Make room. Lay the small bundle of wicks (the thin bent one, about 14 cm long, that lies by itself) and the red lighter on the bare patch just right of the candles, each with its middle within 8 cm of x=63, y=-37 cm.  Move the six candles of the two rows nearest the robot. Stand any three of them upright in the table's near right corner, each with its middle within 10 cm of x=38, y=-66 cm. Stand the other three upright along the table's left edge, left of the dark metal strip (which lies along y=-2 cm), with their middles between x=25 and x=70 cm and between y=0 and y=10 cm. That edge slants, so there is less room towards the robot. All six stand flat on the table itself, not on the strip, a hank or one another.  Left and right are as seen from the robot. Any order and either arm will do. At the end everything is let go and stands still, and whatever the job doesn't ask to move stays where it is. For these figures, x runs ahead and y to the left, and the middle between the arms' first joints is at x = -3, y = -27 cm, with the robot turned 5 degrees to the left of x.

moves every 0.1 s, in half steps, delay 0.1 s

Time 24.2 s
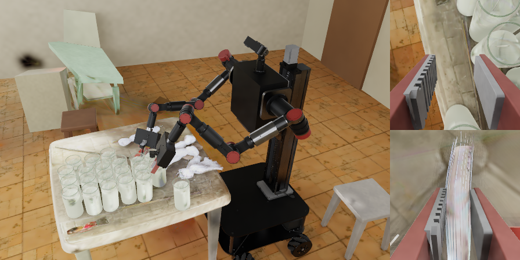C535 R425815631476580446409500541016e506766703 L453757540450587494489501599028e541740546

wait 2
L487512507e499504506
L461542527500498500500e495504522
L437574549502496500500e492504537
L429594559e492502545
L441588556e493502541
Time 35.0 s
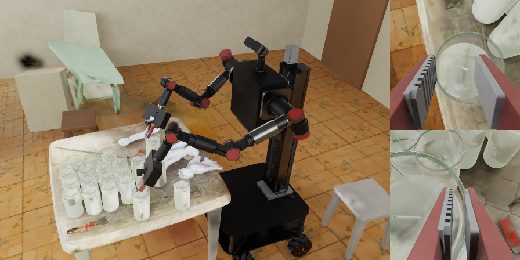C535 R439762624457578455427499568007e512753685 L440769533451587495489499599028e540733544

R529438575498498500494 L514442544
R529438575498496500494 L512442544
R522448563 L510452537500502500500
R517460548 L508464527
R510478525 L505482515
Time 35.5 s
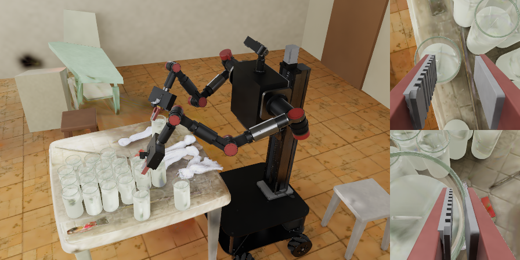C535 R445749640458578453425499567007e509752687 L443757542451587496490500600028e539730547

R501492506 L501496506
hold
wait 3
R497510513499498496494e495504507
R487540550498496490494e486520528
R476574602496494482494e478544556
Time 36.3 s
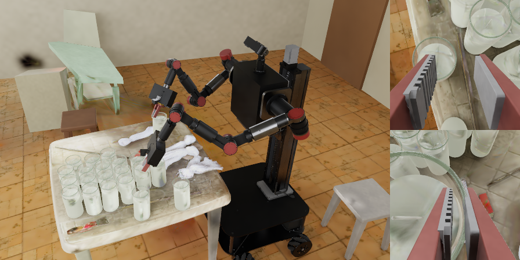C535 R444752644461578452424502565007e507755693 L443756542451587496490499600028e538730547

R471596648494494481494e474560584
R479606689490494484494e478574612
R492602723492494490494e486578632
R512590739494496499494e500574646
R531568739498498509494e515564648
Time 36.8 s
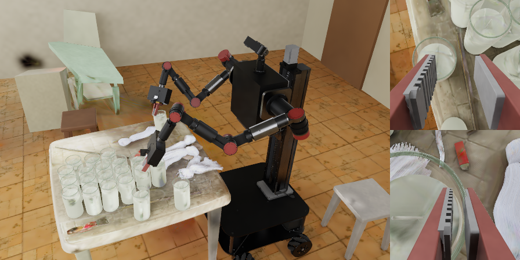C535 R441777695473578444420515559007e503770719 L443756542451587496490499600028e538730547

R543542722505496515494e521548641
R550522690510496516494e526532625
R546508641509498514494e524520597
R529502584508498508494e517510558
R511500532e507502523
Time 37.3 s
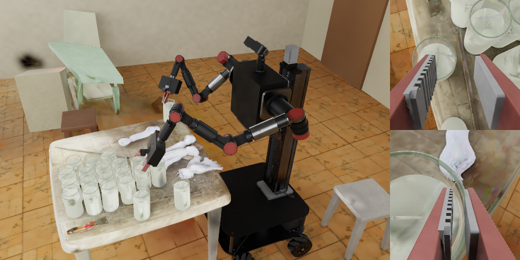C535 R452782738465577447417501556007e508779746 L443756542451587496490499600028e538730547

R503500505
hold
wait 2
L491514516500502500500e500504508
L469548556500504500500e495510532
L451586603500506500500e491514561
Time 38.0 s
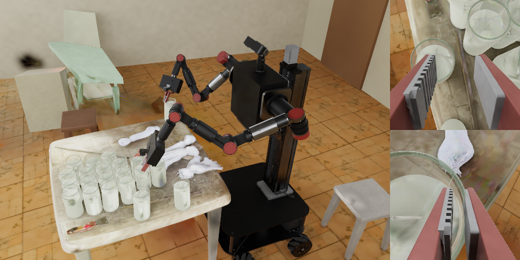C535 R452782738465578447417501556007e508779748 L438763550450587496492500600028e538731553

L451602632500508500500e492516575
L464590623500510500500e495510569
L480560586500508500500e498506548
L492518537e500502518
L497504505
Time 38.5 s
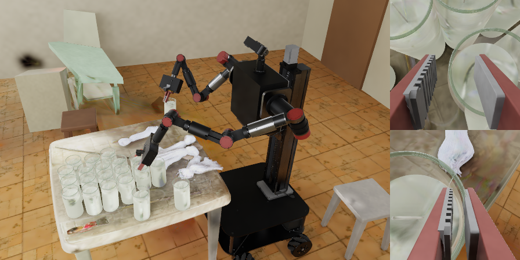C535 R452782738465578447417501556007e508779748 L432779572451587500498499600028e537733564

hold
hold
hold
R500504500 L500506500
R500506500 L500512500
R500508500 L502514498
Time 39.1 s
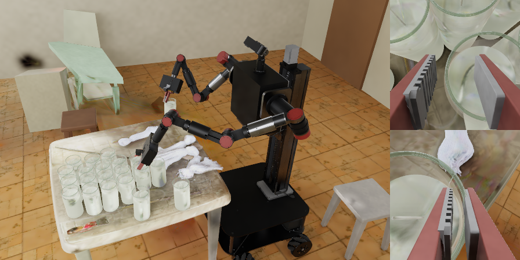C535 R452783739465578448417501556007e509780749 L432780572450587499498499600028e537734564

R498506500 L502512498
R500506500 L500512498
R500506500e515508511 L500510498
R500506500498500502494e516508515 L500508498
L500508498
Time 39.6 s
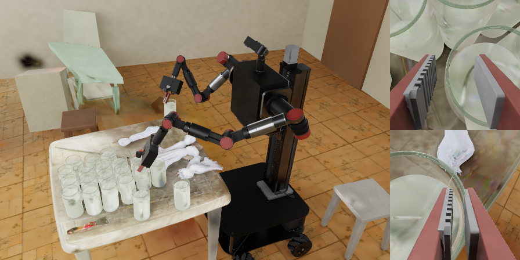C535 R452785739465577447417501556007e511781749 L432782572450587500498499600028e537735564

R500502500 L500506500
R500502500 L500506500
R500504500 L500508498
R500504500 L500506498
R500504500 L500508498
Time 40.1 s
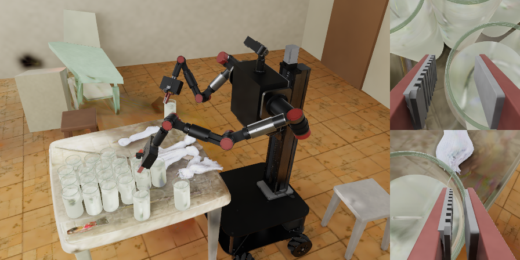C535 R452785739464577447417500556007e512782750 L432784572450587499497499600028e537736564

R500504500e511506512 L500508498
R500506500e511506514 L500508500
R500506502 L500508500
R500504500 L500506498
R500502500 L500506498
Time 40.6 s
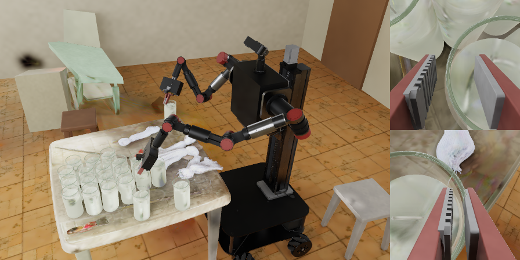C535 R452786739465577447417500556007e514782751 L432786571450587500497499600028e538736564

L500504498
hold
hold
hold
R500502500500502500522 L500500500498500500472
R500500500500500500522 L500500500498500500472
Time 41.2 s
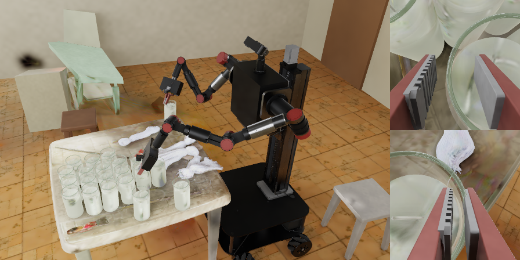C535 R452786739464577447418500557012e514782752 L432786571450587499497500600018e538737564

R500500500500500500516 L500500500500500500482
L500498500500500500493
R500484500 L501476496500500500493
R500468498 L500456492500500500493
R490450482 L504430481
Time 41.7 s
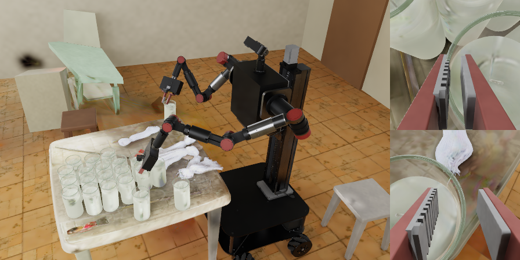C535 R452783739464576447418500557028e510780751 L433784570452588499498500600008e538736562

R482436465e451466499 L506406472
R471434443e447464485 L526412453
R464438430 L544428439
R470448437 L542444439
R476458448498502502500 L535456453
